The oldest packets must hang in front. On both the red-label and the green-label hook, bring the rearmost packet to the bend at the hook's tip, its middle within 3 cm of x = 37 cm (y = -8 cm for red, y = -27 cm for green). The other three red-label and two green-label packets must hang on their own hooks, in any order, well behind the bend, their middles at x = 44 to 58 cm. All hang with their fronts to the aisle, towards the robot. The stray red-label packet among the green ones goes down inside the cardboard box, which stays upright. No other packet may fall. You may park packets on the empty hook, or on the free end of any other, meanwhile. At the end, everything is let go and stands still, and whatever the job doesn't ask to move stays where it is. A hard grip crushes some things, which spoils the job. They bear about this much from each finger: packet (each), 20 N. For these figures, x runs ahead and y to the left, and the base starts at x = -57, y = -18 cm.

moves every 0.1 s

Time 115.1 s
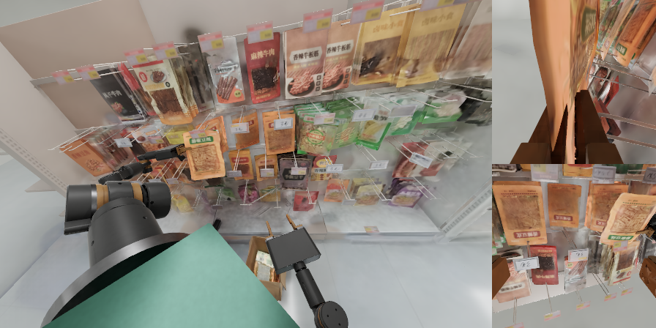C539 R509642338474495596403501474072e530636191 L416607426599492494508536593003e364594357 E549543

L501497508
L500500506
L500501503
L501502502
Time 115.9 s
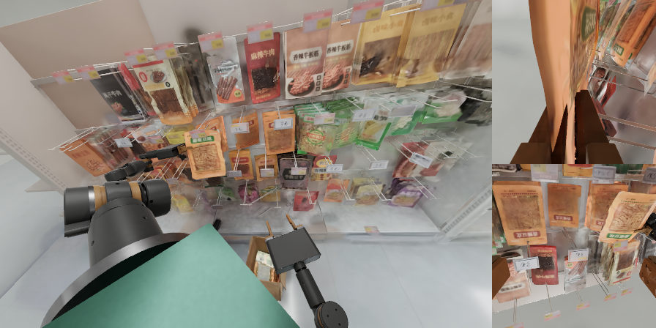C539 R509642338474495596403501474072e530636191 L416608428599492494508536593003e367594361 E549543

L500502500
L500503500
L500503500
L500502500
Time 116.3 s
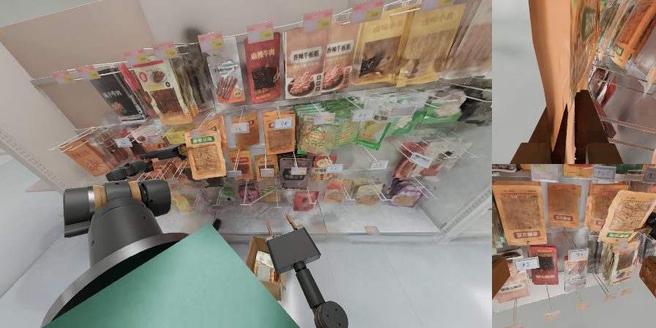C539 R509642338474495596403501474072e530636191 L416609428599492494508536593003e368594362 E549543

L500502500
L500502500
L500501501
L500501502
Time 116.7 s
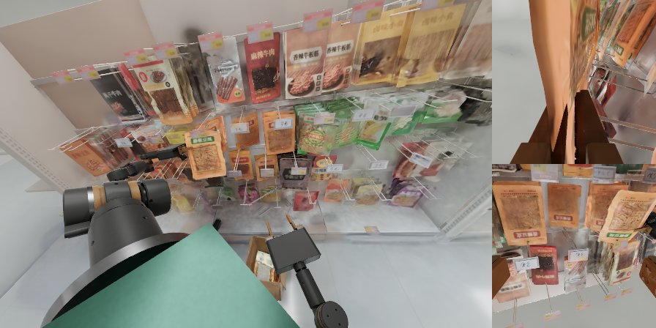C539 R509642338474495596403501474072e530636191 L416609428599491494509535593003e368594362 E549543

L500500503
L501500503
L501500502
L500501502
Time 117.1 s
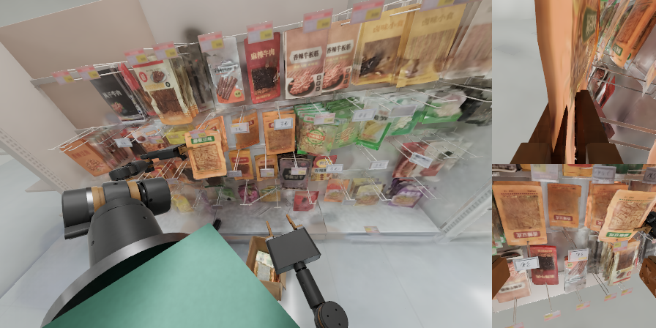C539 R509642338474495596403501474072e530636191 L416609429599491494509536593003e369594363 E549543

hold
hold
hold
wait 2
L502501503499499500500
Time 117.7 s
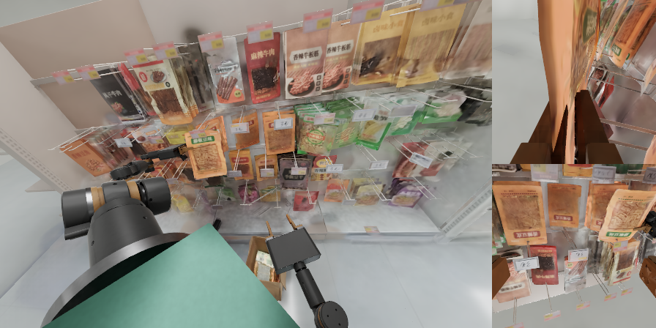C539 R509642338474495596403501474072e530636191 L416610430599491494508536593003e370594364 E549543

L503502506
L503501510499496501500
L503500513500493503500
L501500512501492503500
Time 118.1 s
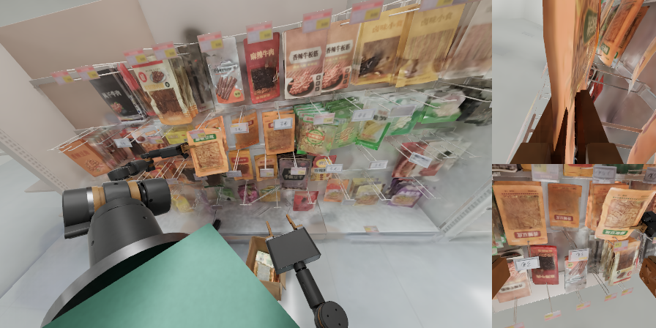C539 R507638339474495597403501474072e527633192 L416606435600494500502537593003e367590364 E549543

L500500507500495502500
L500501507504494502500
L502502511509491502500
L502502509509490502500
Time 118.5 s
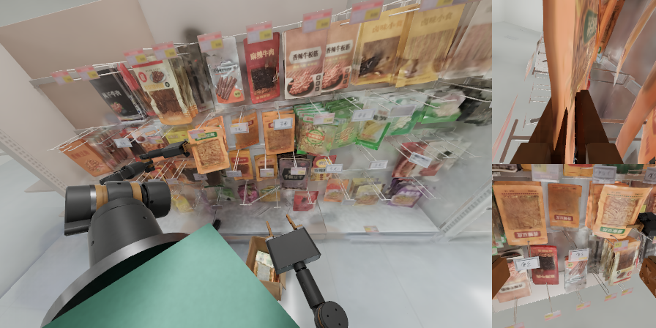C539 R507638339474495597403501474072e527633192 L417607440599497513488529595004e362592357 E549543

L501502506508490502500
L501502505508489502500
L502502506508489502500
L502502505508489502500
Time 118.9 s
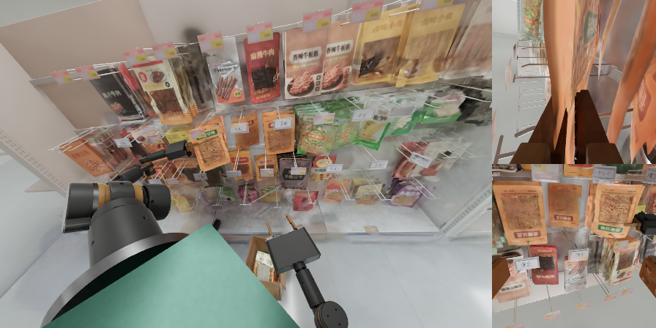C539 R507638339474495597403501474072e527633192 L418608444595498530471516594004e358598346 E549543

L503502506508488501500
L503503506508488500500
L504502506508488500500
L502501504508488500500
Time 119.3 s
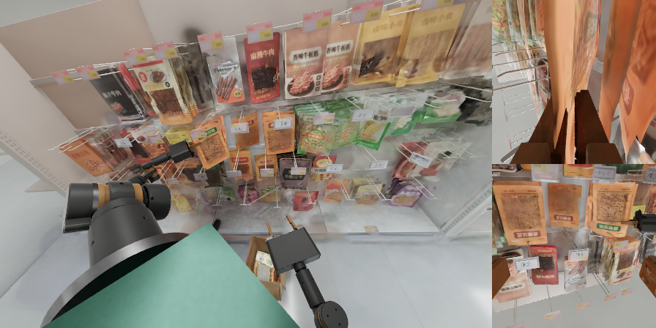C539 R509642338474495596403501474072e530636191 L421613445589495545455506589003e359609336 E549543

L501501501508488500500
L502502502504492499500
L503502504
L502501503500500500517
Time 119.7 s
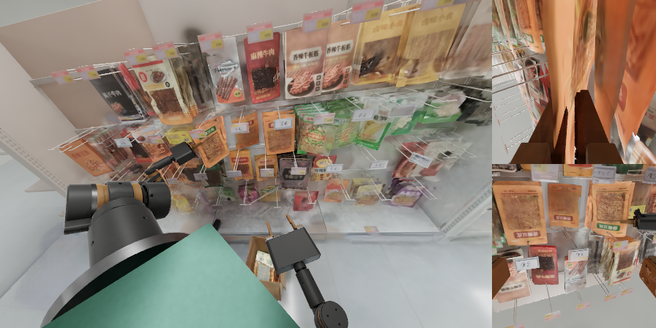C539 R509642338474495596403501474072e530636191 L422613446583491555445500584003e362616329 E549543

L500500501501500500517
L500500500501500500510
hold
hold
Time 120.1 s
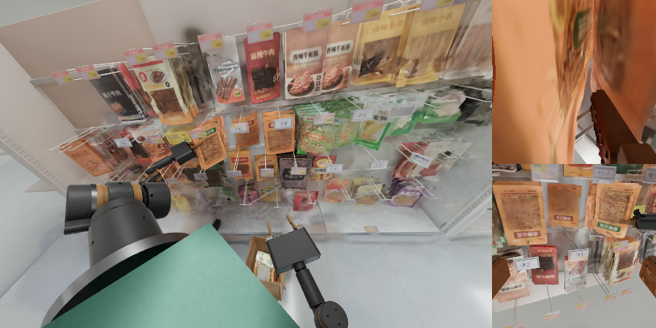C539 R509642338474495596403501474072e530636191 L422613447583491555445500583020e362616330 E549543

hold
L495500497
L490501493
L488502492
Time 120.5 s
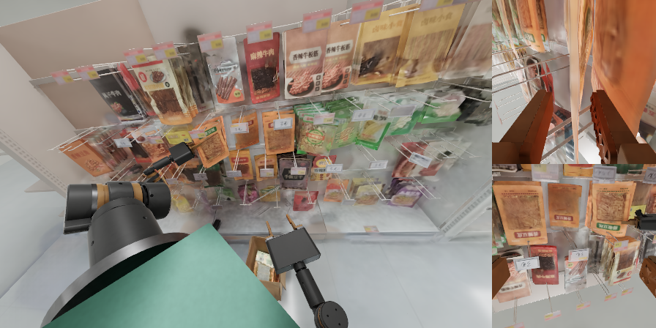C539 R507638339474495597403501474072e527633192 L419609447584490554446499584020e359612331 E549543

L488502493
L488501493
L488501493
L489502493
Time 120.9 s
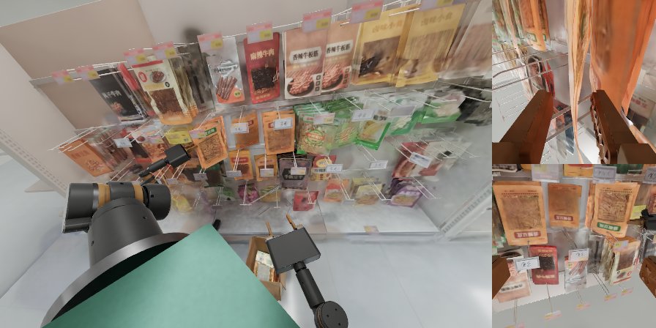C539 R507638339474495597403501474072e527633192 L414610443584490554446499584020e358611327 E549543

L492501490
L496500488
L496501487
L496501487
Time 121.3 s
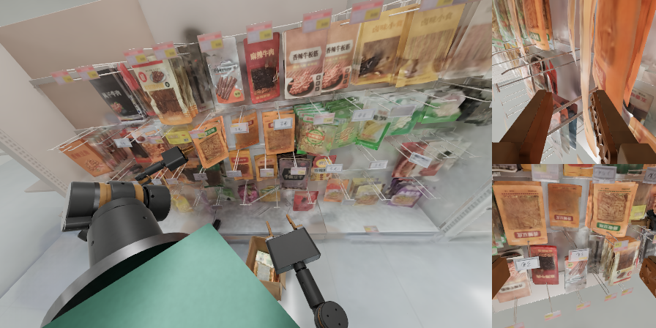C539 R507638339474495597403501474072e527633192 L411610438583490554445499584020e356611322 E549543

L496501487
L496501486
L497500489
L498500489
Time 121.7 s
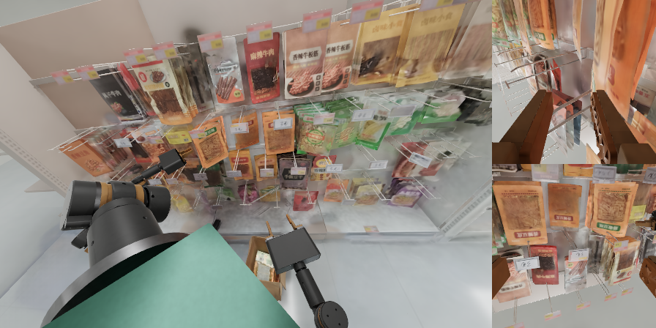C539 R507638339474495597403501474072e527633192 L410610433583490554445499584020e355612317 E549543

L499500487
L498501486
L498501486
L499500487
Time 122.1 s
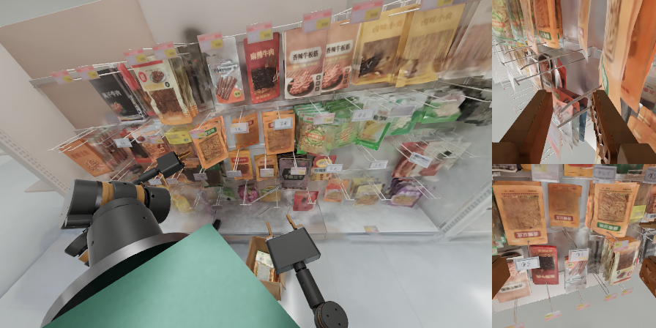C539 R507638339474495597403501474072e527633192 L409610427584490554446499584020e355612311 E549543

L499500486
L498500487
L498501488
L499501487
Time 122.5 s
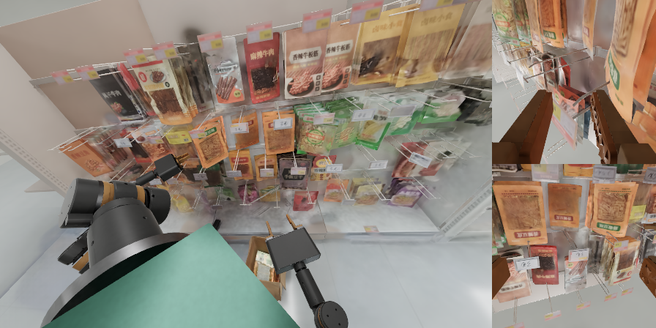C539 R507638339474495597403501474072e527633192 L409610422583490554445499584020e355612306 E549543

L499500486
L499500486
L498500486
L498500487
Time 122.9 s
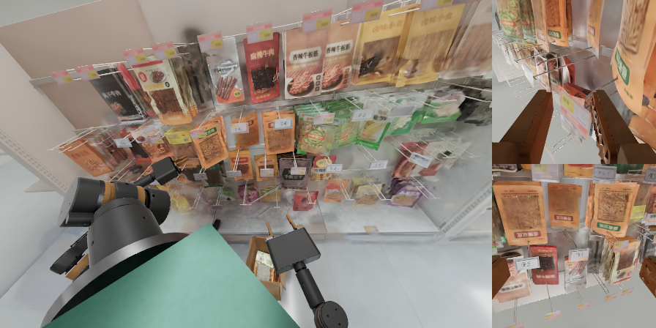C539 R507638339474495597403501474072e527633192 L408610416583490554445499584020e355612300 E549543

L499501488
L499500493
L498489480500500500510
L497478464500500500510
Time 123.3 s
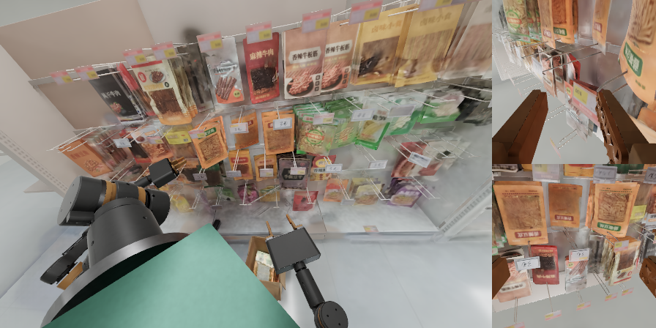C539 R507638339474495597403501474072e527633192 L408607408584490554446499584028e354611293 E549543

L498487476
L498497493
L500500500
hold
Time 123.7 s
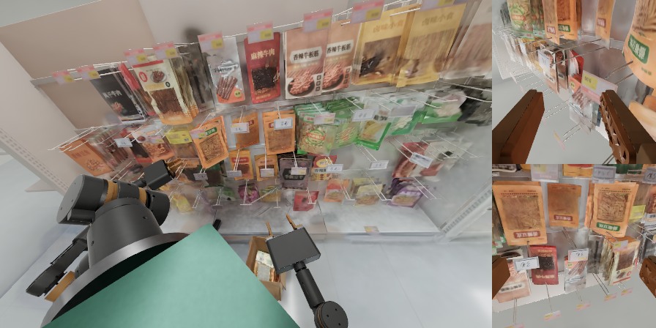C539 R509642338474495596403501474072e530636191 L409609402583490555445499584030e357613287 E549543

hold
L503503503499501499500e500502504
L513510512498501498500e505510514
L528518523498502496500e511520526
L545524532497504493500e518527540
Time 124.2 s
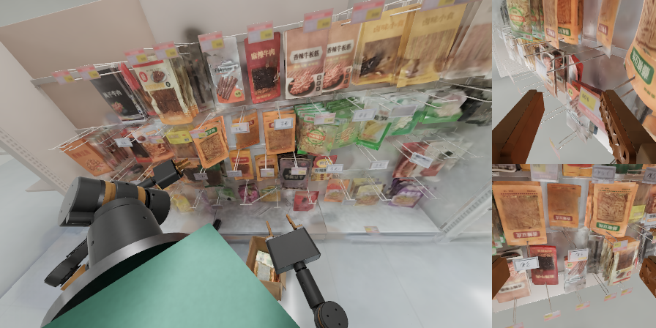C539 R509642338474495596403501474072e530636191 L415613408584489553447503584030e359617292 E549543

L561526539497506493500e525530552
L575521543498508494500e532529562
L587515544498510496500e537524568
L593504543500510498500e541517572
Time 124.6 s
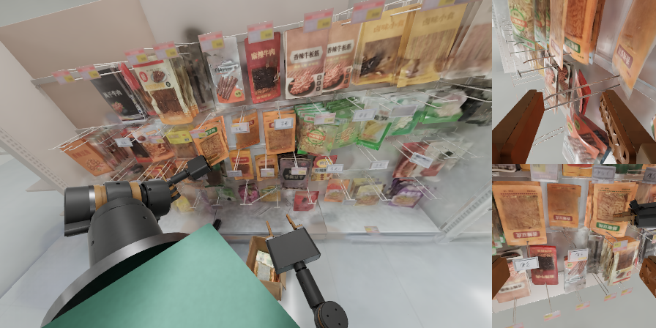C539 R509642338474495596403501474072e530636191 L451624428589485543459512590030e373629321 E549543

L596495539502510500500e542507572
L591488533503510502500e541498568
L583481530505509504500e539490563
L568478525505506504500e533485553
